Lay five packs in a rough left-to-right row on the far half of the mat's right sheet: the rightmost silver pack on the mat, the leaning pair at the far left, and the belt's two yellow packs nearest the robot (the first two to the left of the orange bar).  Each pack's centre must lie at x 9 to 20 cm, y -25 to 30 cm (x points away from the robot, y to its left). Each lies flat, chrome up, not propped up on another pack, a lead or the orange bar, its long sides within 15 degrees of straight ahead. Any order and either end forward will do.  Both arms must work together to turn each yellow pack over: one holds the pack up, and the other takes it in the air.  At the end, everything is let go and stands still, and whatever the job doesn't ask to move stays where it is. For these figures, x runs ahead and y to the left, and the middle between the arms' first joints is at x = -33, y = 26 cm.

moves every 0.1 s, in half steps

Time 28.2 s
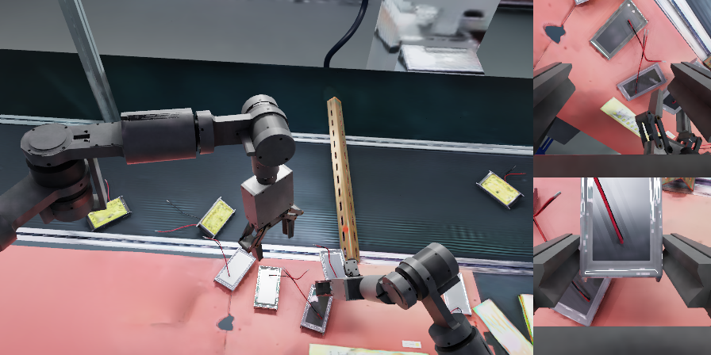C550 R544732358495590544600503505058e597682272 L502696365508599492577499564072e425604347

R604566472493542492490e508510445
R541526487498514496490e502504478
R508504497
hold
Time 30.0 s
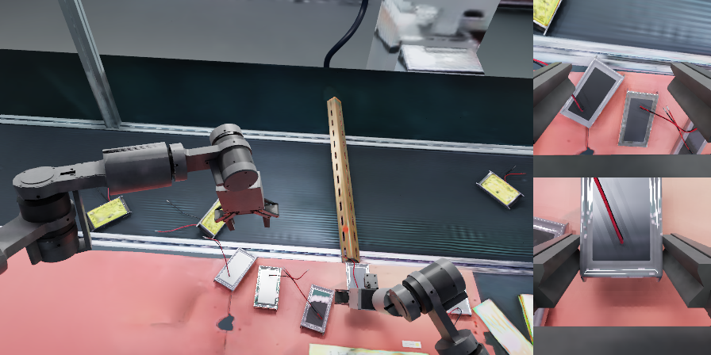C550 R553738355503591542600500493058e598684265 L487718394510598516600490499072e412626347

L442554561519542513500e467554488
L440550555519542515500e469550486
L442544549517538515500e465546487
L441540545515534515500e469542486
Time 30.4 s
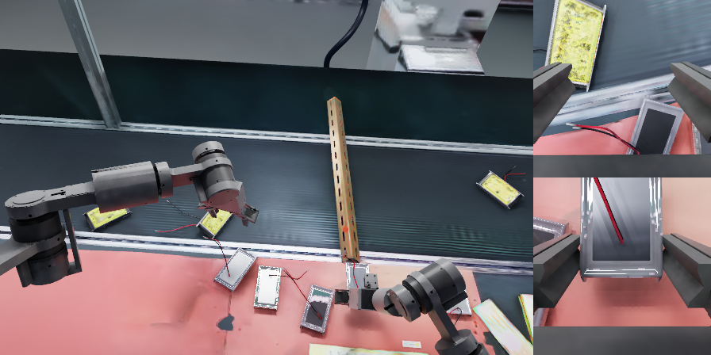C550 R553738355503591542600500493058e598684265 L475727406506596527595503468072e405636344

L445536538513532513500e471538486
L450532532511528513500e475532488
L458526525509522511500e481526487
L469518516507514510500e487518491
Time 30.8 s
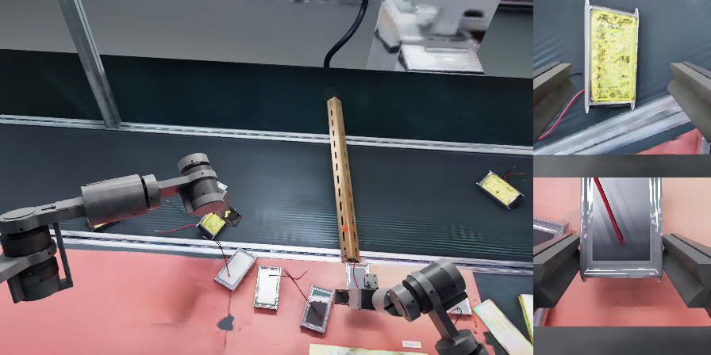C550 R553738355503591542600500493058e598684265 L465733412503594533586514451072e400642341

L483510509504508506500e494510494
L494504504e498504498
hold
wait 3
R500508500 L498510500500500498500
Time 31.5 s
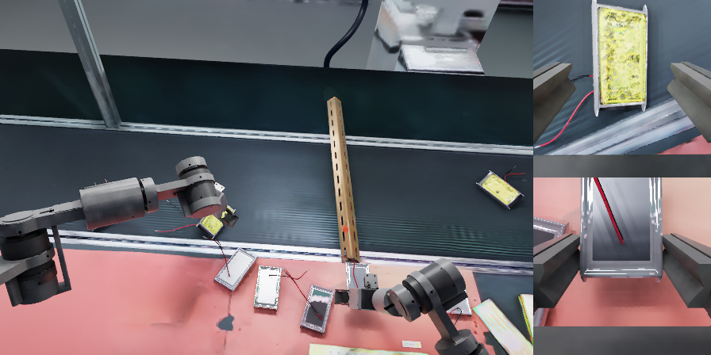C550 R553738355503590543600500493058e598684265 L464735413503594535585516449072e399643341

R500516500 L496520500502500496500
R500520498 L496524500502500494500
R500520498 L496524502
R500520500 L494524502502500496500
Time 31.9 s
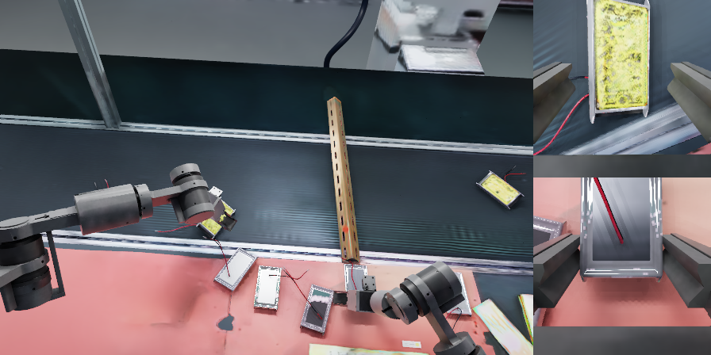C550 R553742356502590543600501493058e598684264 L463739414506593536585514449072e397646340

R500520500502502500490 L496522502
R500518500 L496524500
R500516498 L496522500
R500512500 L498518500
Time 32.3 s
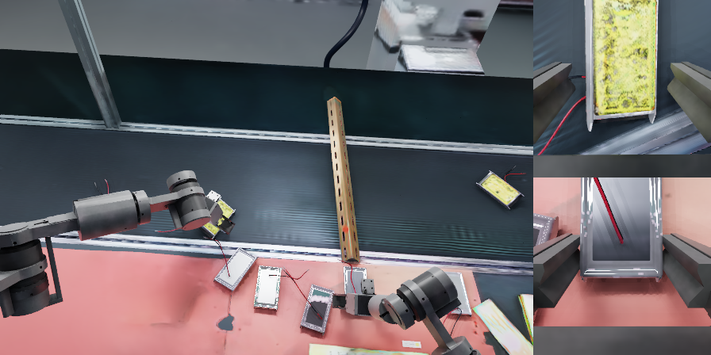C550 R553745356503590544600501492058e598684263 L462744414507593536585513450072e396648338

R500510500 L498516502
R500506500 L500510500
R500504500 L500506500
R500502500500500502514 L500504500500500500473
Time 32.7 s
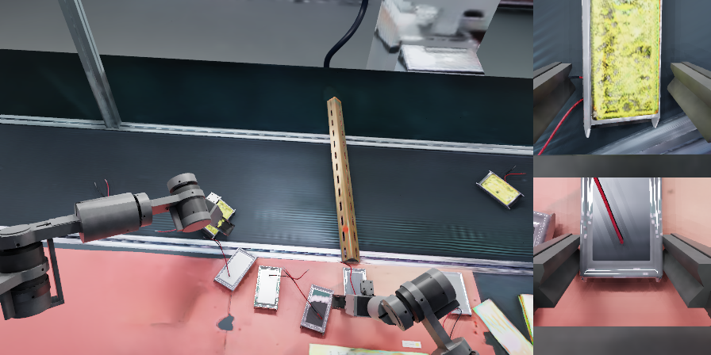C550 R553746356503590544600501492058e599684262 L462746414507593536585513450069e397648338

R500502500500500500508 L500502500500500500473
R500500498500500500507 L500500500500500500479
R500498500 L500500500500500500487
L500500500500500500487
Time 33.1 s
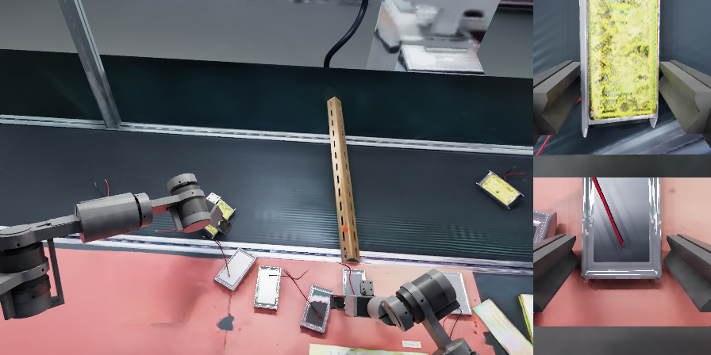C550 R553746356502590544600501492066e599684262 L462746414507593536585513450059e397648338

L500500498500500500487
R500490500 L502488498
R500476500 L502478498
R500472500500500500508 L504474498
R500474500500500500508 L502472500
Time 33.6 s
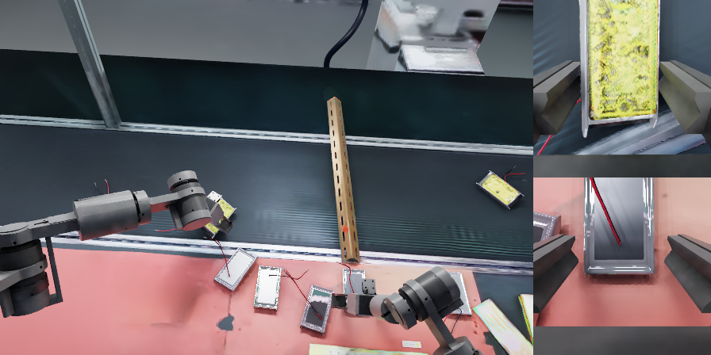C550 R553743355503590544600501492069e598684263 L463742413507593536585513449059e396647339

R500472500500500500507 L504470500
R500472500 L502472500
R500474500 L502474500
R500474500 L502474500
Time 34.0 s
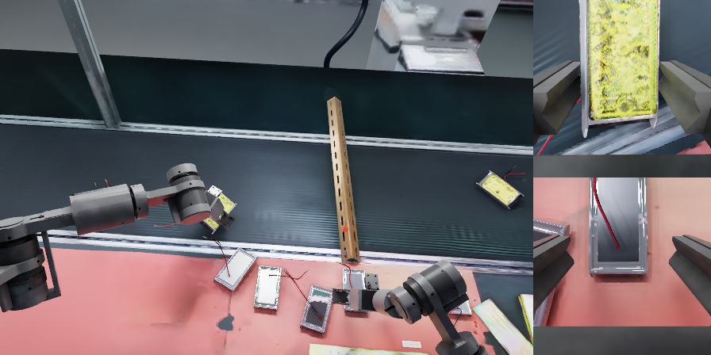C550 R554737355503590543600501492072e598684265 L463736413507593536585513449059e395646340

R500486500 L502484500
L500494500
hold
hold
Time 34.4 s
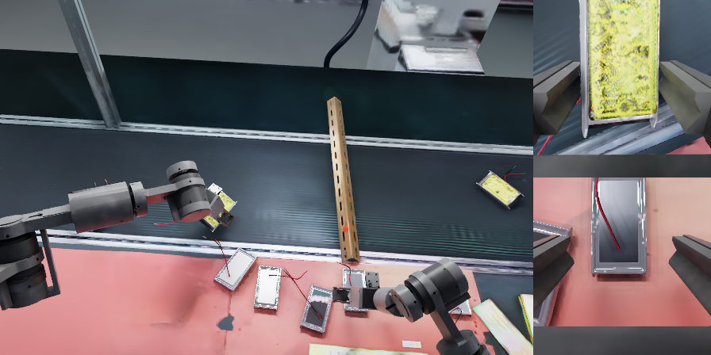C550 R554736355503590544600501492072e598684265 L464735413507593536585513449059e394646340

hold
L514496495500498496490e500500500
L548482478495498482490e496506496
L591458457491498467490e489512493
L626426440488494453490e485516491
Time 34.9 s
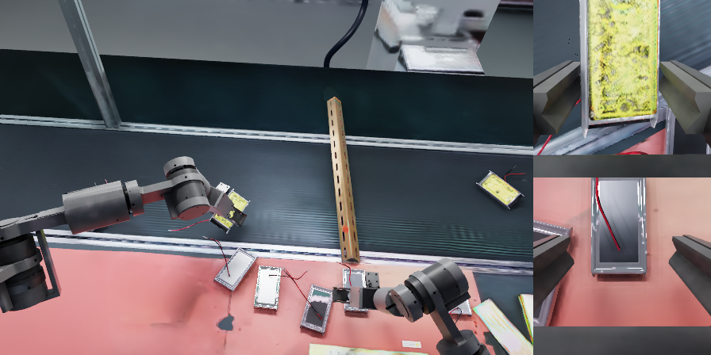C550 R554736355503590544600501492072e598684265 L477728407522592533587496451059e392647340

L643390433486492443490e483520487
L645348433483492433490e481524483
L630306438482492427490e477528482
L602270444482490423490e474530478
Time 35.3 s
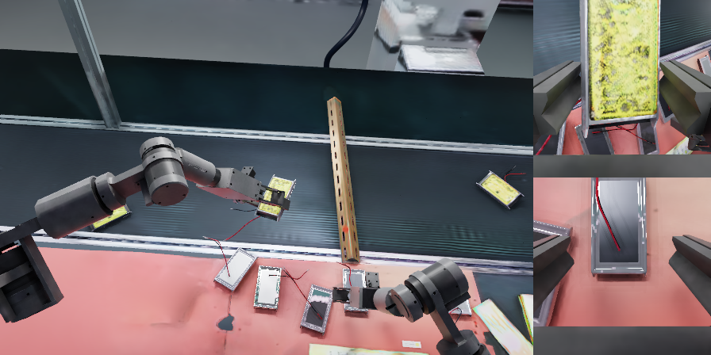C550 R554736355503590544600501492072e598684265 L506691393564572525575447461059e388652336

L565250455484490425490e474530478
L523250466486490429490e478528478
L490254473489490433490e478528478
L464282477492492442490e482524479
